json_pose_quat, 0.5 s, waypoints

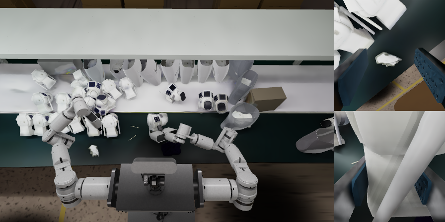R 428 48 141, 49 53 -70, 44 -84 -32, 40. L 411 421 244, -5 -2 -100, -67 -74 5, 53. Camera -108 -45 1406, 48 0 -88, 1 -100 0
{"right": {"position": [0.428, 0.048, 0.141], "rotation": [0.234, -0.907, -0.164, -0.310], "gripper": 0.040}, "left": {"position": [0.411, 0.421, 0.244], "rotation": [0.018, 0.934, -0.357, -0.018], "gripper": 0.053}}

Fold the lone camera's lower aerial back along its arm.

{"right": {"position": [0.415, 0.054, 0.158], "rotation": [0.319, -0.767, -0.346, -0.436], "gripper": 0.008}, "left": {"position": [0.422, 0.371, 0.259], "rotation": [0.111, 0.944, -0.312, -0.009], "gripper": 0.052}}
